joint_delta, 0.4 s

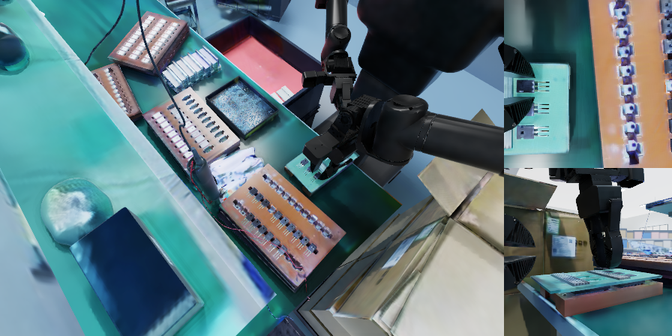R joints 40 -34 30 -131 -88 5 14, 229 20 76, 66 75 0, 0 0 -100, 9. L joints 82 141 69 -115 157 13 69, 409 79 54, 20 -2 -98, -7 -100 0, 22. Camera 780 220 757, -30 -35 -89, -75 66 -1

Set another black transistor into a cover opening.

R500500500500500500500501 L472518517575536562502499
